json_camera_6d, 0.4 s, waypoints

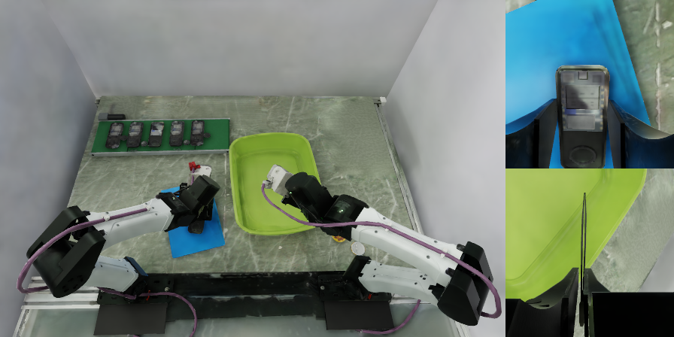R 149 55 895, -16 -34 93, 49 -84 -22, 5. L -168 123 984, -1 -12 99, 99 10 2, 46. Camera 942, 2 -53 -85
{"right": {"position": [0.149, 0.055, 0.895], "rotation": [-0.858, -0.415, -0.303, 0.487, -0.844, -0.223], "gripper": 0.005}, "left": {"position": [-0.168, 0.123, 0.984], "rotation": [0.103, -0.987, -0.122, 0.995, 0.101, 0.018], "gripper": 0.046}}

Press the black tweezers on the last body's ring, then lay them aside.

{"right": {"position": [0.079, 0.142, 0.827], "rotation": [-0.962, -0.005, -0.274, 0.099, -0.939, -0.329], "gripper": 0.000}, "left": {"position": [-0.168, 0.123, 0.984], "rotation": [0.110, -0.987, -0.116, 0.994, 0.109, 0.016], "gripper": 0.030}}
